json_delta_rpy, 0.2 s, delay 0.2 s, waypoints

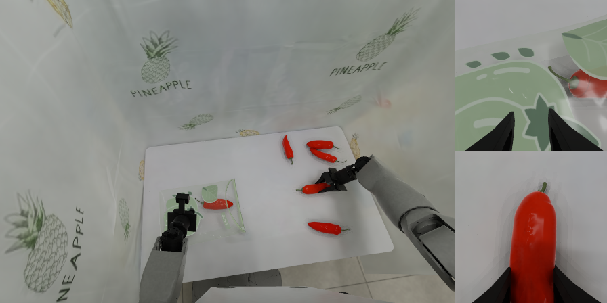R 486 -347 23, -14 60 -79, 97 23 0, 35. L 372 212 81, 64 -5 -77, -8 -100 -1, 31. Base. Camera 162 58 964, 47 0 -88, 0 -100 0

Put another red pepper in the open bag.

{"right": {"position": {"x": -1.3, "y": 29.7, "z": 48.3}, "rotation": {"roll": 0.2, "pitch": 0.5, "yaw": 0.6}, "grip": 0.00}, "left": {"position": {"x": -3.6, "y": 0.8, "z": -3.6}, "rotation": {"roll": 0.1, "pitch": 0.6, "yaw": 0.0}}, "base": {"forward": 0.0, "left": -0.1, "turn_left": 0.0}}
